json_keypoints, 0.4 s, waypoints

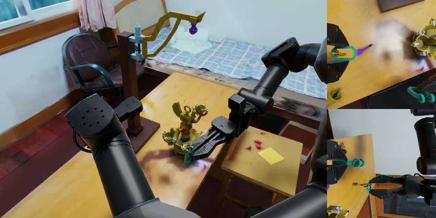R 353 104 175, 30 94 -18, 95 -30 0, 8. L 494 257 183, -6 -25 -97, -96 29 -2, 28. Camera 149 592 760, 43 -66 -61, -84 -55 0
{"right": {"points": [317.5, -8.2, 196.4, 340.1, 108.5, 174.7, 366.8, 99.9, 174.7]}, "left": {"points": [500.7, 286.9, 298.8, 470.8, 263.6, 182.4, 516.9, 249.6, 183.3]}}

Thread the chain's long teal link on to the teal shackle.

{"right": {"points": [318.5, -6.8, 197.4, 344.8, 108.7, 176.0, 363.9, 102.6, 175.9]}, "left": {"points": [464.5, 259.3, 321.3, 446.4, 229.2, 206.1, 465.4, 223.1, 206.4]}}
